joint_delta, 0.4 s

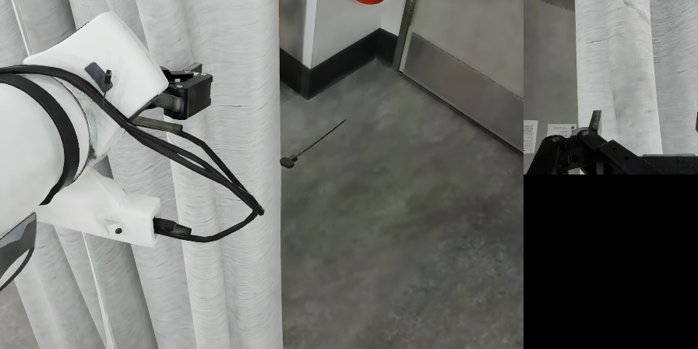R joints 16 -53 -26 -148 8 158 -32, 481 -80 1396, 86 22 -47, -25 97 0, 88. Camera 116 -411 1814, 55 32 -77, 50 -87 0

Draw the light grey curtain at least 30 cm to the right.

R524535490521506520498500
